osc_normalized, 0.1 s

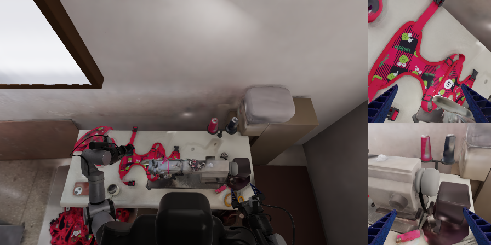R 238 -318 200, 92 25 -30, 26 -96 0, 103. L 434 322 160, 40 -21 -89, 47 -79 40, 103. Camera 64 -34 1297, 45 2 -89, 1 -100 -1

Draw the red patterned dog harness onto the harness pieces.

[0.000, 0.000, 0.000, 0.000, 0.000, 0.000, -1.00, 0.010, 0.000, -0.058, -0.017, 0.092, 0.150, -1.00]
